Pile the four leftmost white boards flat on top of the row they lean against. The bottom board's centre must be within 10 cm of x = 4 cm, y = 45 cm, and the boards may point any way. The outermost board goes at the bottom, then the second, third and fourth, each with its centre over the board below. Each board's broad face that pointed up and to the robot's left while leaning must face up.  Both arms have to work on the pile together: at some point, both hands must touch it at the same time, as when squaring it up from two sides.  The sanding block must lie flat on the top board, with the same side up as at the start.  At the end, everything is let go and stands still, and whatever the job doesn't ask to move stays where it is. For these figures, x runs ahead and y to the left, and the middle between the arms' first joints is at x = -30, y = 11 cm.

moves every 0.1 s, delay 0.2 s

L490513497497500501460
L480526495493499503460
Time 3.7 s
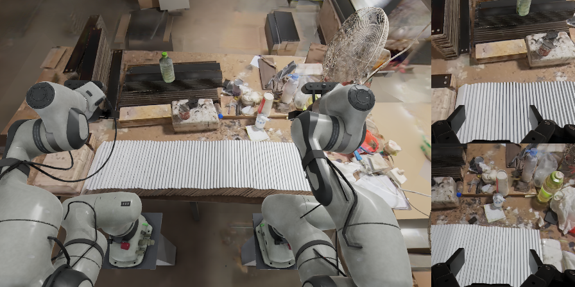C560 R585683384500587549600499501088e569639234 L392685386499587549600502499088e409638236

L466542493489499504460
L461547493488499505460
L458551492488499505460
L459551492488499506460
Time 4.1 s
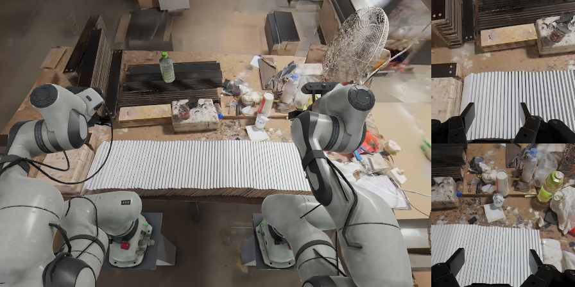C560 R585683384500587549600499501088e569639234 L382697383494592539600506500061e411633241

L459550491488499506460
L458550491488499506463
L459550489488499505472
L461550487488499505482
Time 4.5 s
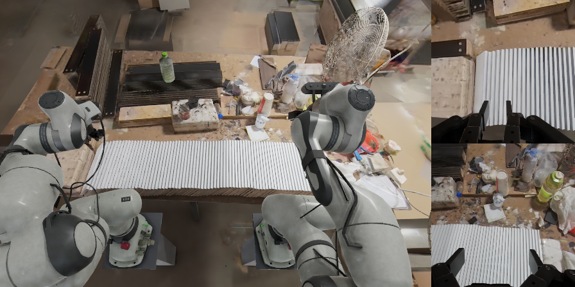C560 R585683384500587549600499501088e569639234 L365719379486597521599514500022e412622258

L463549483490500505492
L465550479491500505500
L470550471492499504500
L472549468493499503500
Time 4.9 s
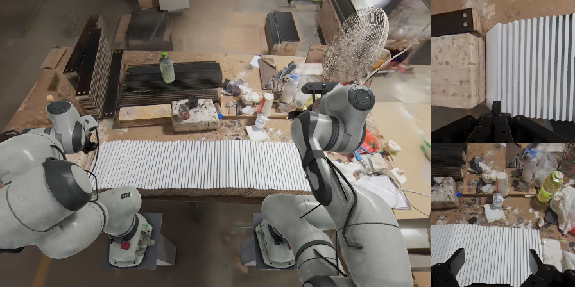C560 R585683384500587549600499501088e569639234 L349740373479598505598521497000e408613281

L477546463495500503500
L479545459497500503500
L485543454
L487542453499500501500
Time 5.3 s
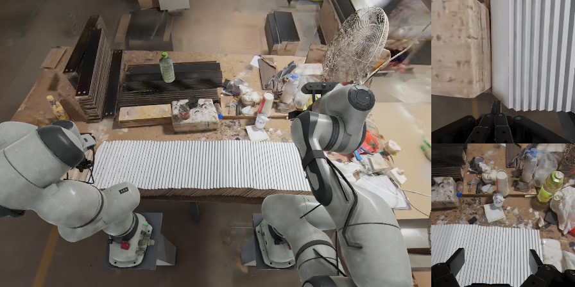C560 R585683384500587549600499501088e569639234 L338760358475597495597525496000e399612298

L491533460
L492526469
L496512486
L499504496
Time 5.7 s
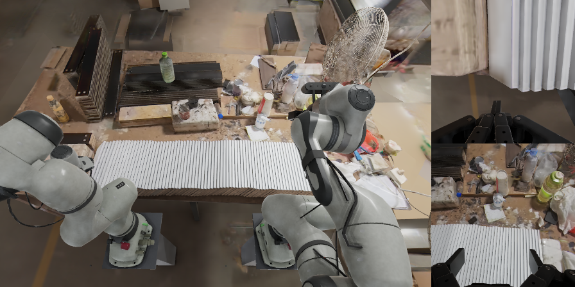C560 R585683384500587549600499501088e569639234 L333776340474596493597526496000e385615307

L499498503
hold
hold
hold
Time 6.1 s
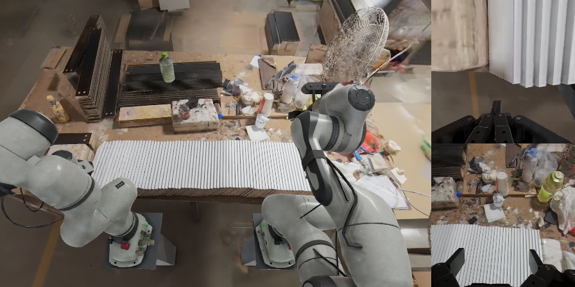C560 R585683384500587549600499501088e569639234 L333778338473596494596526496000e382616309

hold
L501506499
L501513498
L500523501
L499528507
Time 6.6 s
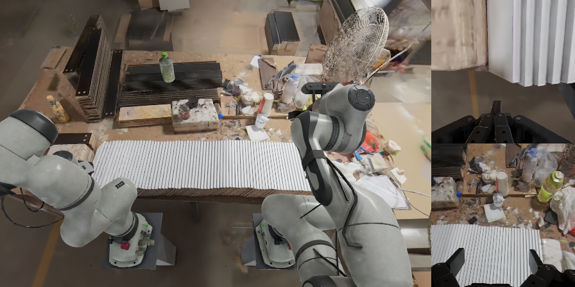C560 R585683384500587549600499501088e569639234 L333779337473596493596526496000e380617311

L499519514
L499507517
L498498515
L499500511
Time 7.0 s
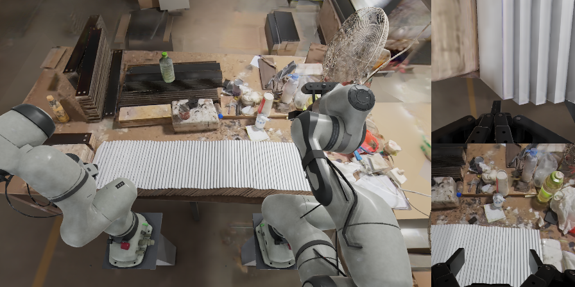C560 R585683384500587549600499501088e569639234 L333788340474596493596526496000e372622319

L500502514
L500502518
L500502519
L500501516
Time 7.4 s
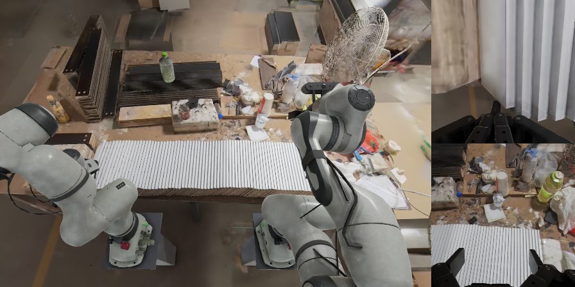C560 R585683384500587549600499501088e569639234 L333787345473596493596526496000e373622321

L497487509
L494474503
L493465504500500500536
L496468508500500501536
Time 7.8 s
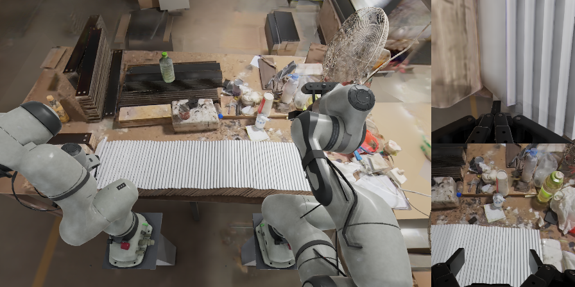C560 R585683384500587549600499501088e569639234 L332785351473596493596526496000e375622321

L501485530499500503534
L504496548499500505524
L505504563499500507515
L504505566499500508506
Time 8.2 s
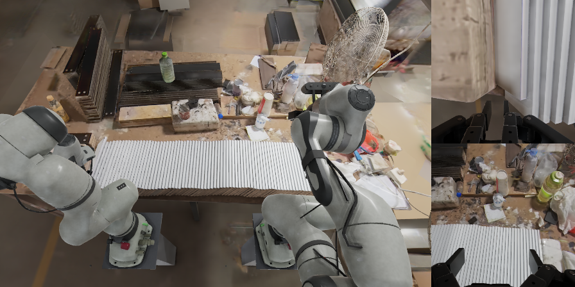C560 R585683384500587549600499501088e569639234 L331774358470595494596529496025e384616315

L502503566500500508500
L503504566500500508500
L503504565500500508500
L504504566500500508500
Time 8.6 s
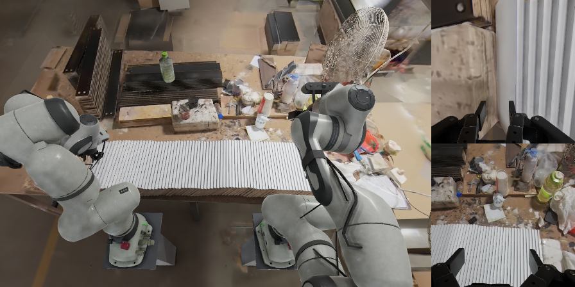C560 R585683384500587549600499501088e569639234 L334775385460592494592540495035e384621329

L503503557500500506500
L502503545500500505500
L499502520
L499501506
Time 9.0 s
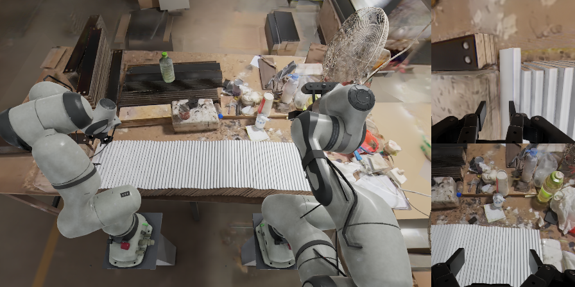C560 R585683384500587549600499501088e569639234 L337776410451587494587549494035e385628342

hold
hold
L501499502
L501499502
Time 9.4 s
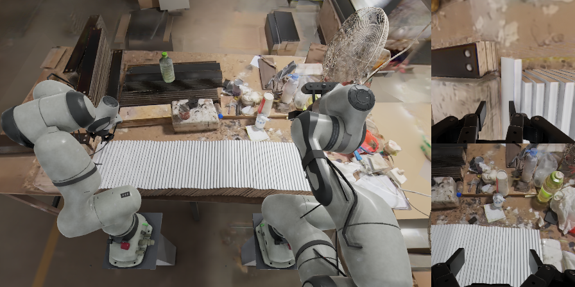C560 R585683384500587549600499501088e569639234 L337777413450586494587550495035e385630344

hold
hold
hold
L502505511497498504500
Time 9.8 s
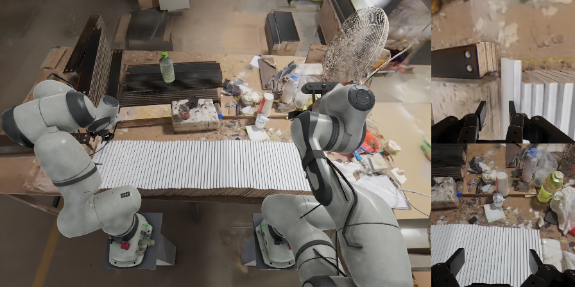C560 R585683384500587549600499501088e569639234 L337777413450586494587550495035e385631345

L504509523494497508500
L508514536491495512500
L509515538491494513500
L503513531493495512500
L502513525494496509500
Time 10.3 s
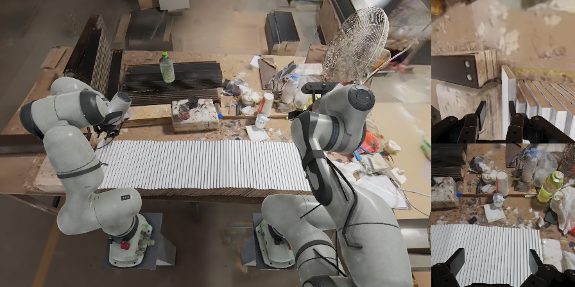C560 R585683384500587549600499501088e569639234 L340780422440578485580560494035e388639355

L497518505496497505500
L494523493498499502500
L489523487
L487518493
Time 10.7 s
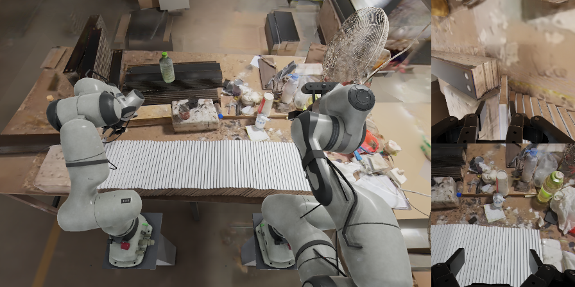C560 R585683384500587549600499501088e569639234 L341787429432570476573568493035e392652366

L492508499500500500464
L497503501500500500464
L500500502500500501467
L500500500500500500477
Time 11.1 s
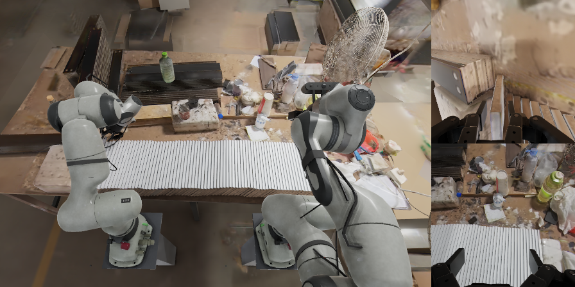C560 R585683384500587549600499501088e569639234 L337793426432570476573568493028e391655367

L501502513500500500484
L500502526501500499484
L500502539501500499484
L500503539
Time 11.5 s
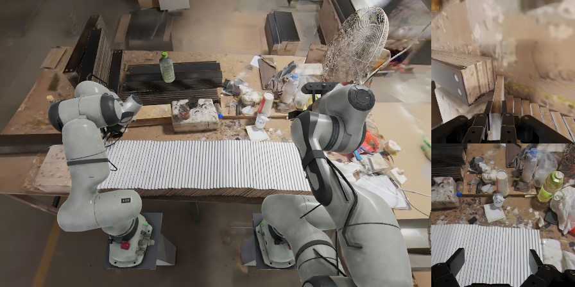C560 R585683384500587549600499501088e569639234 L337793429432570476573568494015e391657368

L500502539500500499490
L501503540
L500502537
L499502533500500499490
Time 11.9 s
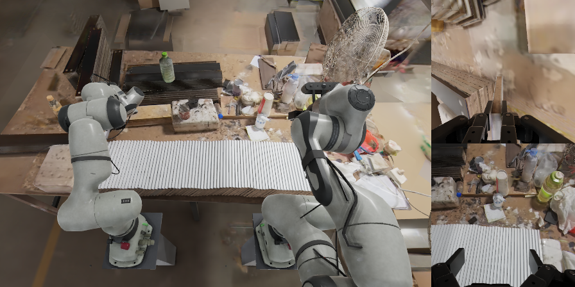C560 R585683384500587549600499501088e569639234 L338794445433571477574567494015e391666372

L500502520
L500501508
L500501499500500500520
L500501500500500500520
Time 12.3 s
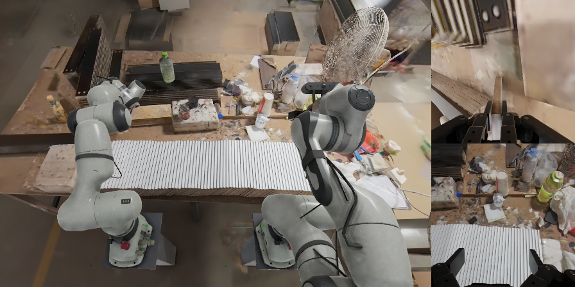C560 R585683384500587549600499501088e569639234 L338794455434572478574567494015e392675375

L499501488500500500520
L497501476500500501512
L495501465
L496502462501501501500
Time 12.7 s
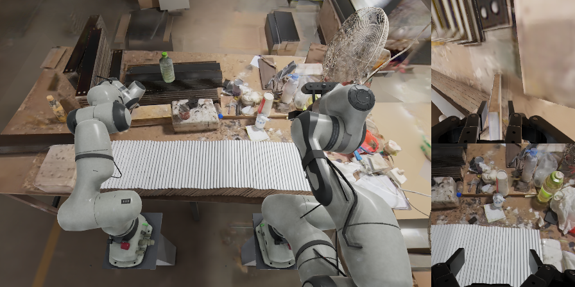C560 R585683384500587549600499501088e569639234 L338795452434571477574567494034e392674374

L496502462501501502500
L496502461
L497501467
L497500471501500501500
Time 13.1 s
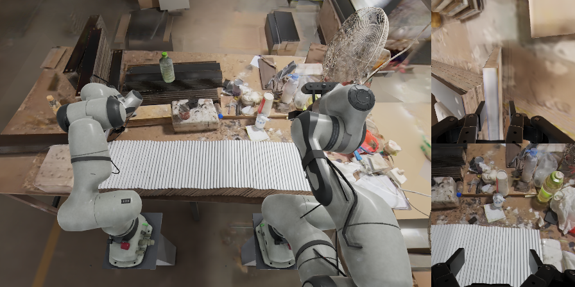C560 R585683384500587549600499501088e569639234 L335796437433570477573568494036e391663371

L498499485500500501464
L500499496500501501464
L500499503500501501467
L499500500500500501476
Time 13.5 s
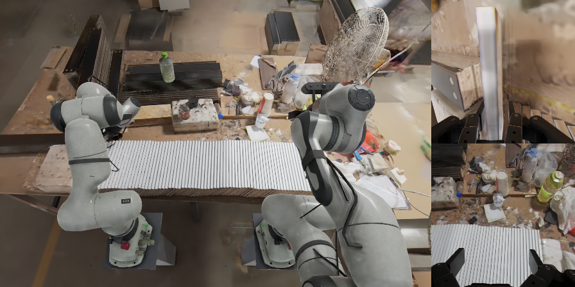C560 R585683384500587549600499501088e569639234 L334796427432570478573569494028e391657368

L501502500500500500484
L501502500500500500484
L501502500500500500484
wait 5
L504491499
L507479499500500501490
L514461497500499505490
L517448495500499508490
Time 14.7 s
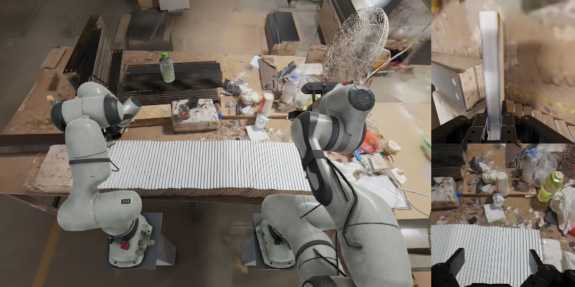C560 R585683384500587549600499501088e569639234 L335795427432570478572569494015e393656368

L521447493499500509490
L520449492499500508490
L523455489499500508490
L530459486499500508490
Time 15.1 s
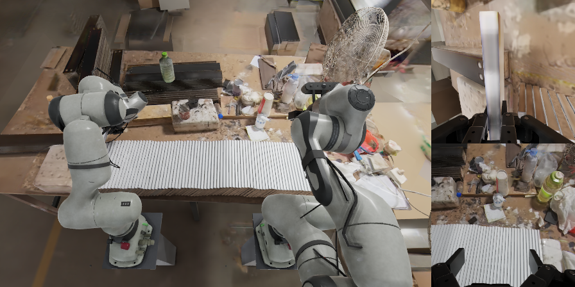C560 R585683384500587549600499501088e569639234 L343776425425563478565576495015e399645362

L541474479499500508490
L547485476499500507490
L548497473499500506490
L546499473499500506490
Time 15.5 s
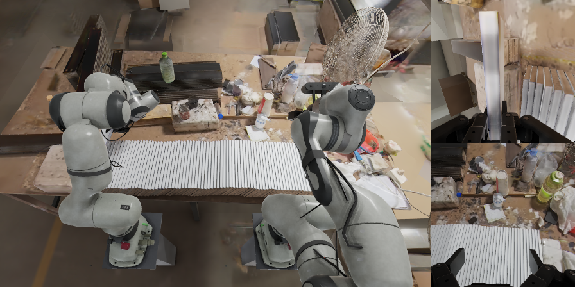C560 R585683384500587549600499501088e569639234 L357764419419555478557582494015e408637355

L546499474499500506490
L548499475499500506490
L548500475499500506490
L548501475499500506490
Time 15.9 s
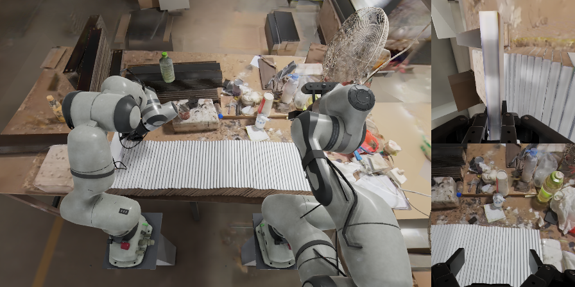C560 R585683384500587549600499501088e569639234 L377765407415549478551586493015e417636354

L546501474499500506490
L547500475499500506490
L540499480499499505490
L533499484499499505490
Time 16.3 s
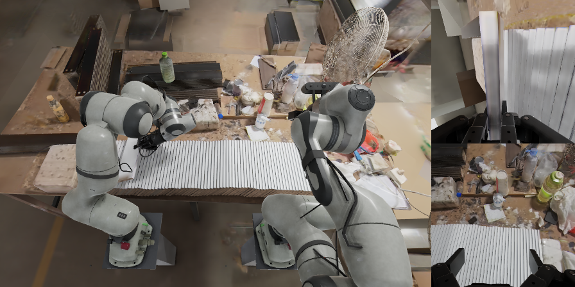C560 R585683384500587549600499501088e569639234 L397767395412542478545589492015e426638353

L514498493499499503490
L502497499
L496495502
L497495502
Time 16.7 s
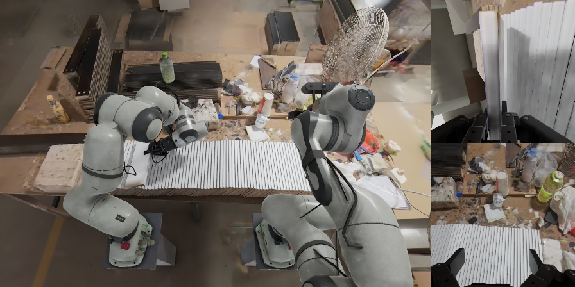C560 R585683384500587549600499501088e569639234 L409768389410538478540591492015e433641354

L500495501
L500496500
L499498500
hold
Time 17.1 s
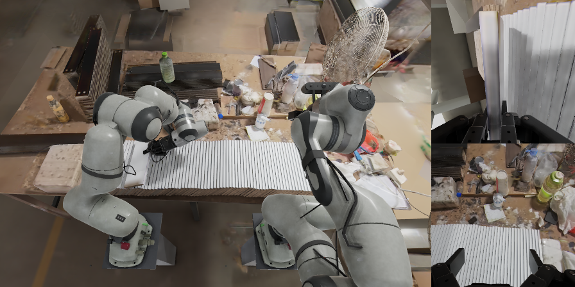C560 R585683384500587549600499501088e569639234 L408767389410538477540591492015e432641354

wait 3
L499507500
L499514500501500500490
L499519500502500500529
L500517500502500499529
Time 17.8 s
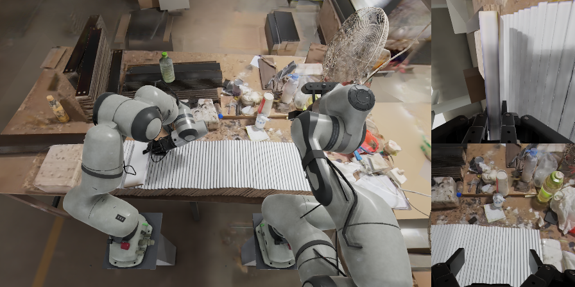C560 R585683384500587549600499501088e569639234 L408768389410537477540591492015e432642354

L502510501501500498529
L503508501501500498520
L505507501500500497512
L508508500500500496500
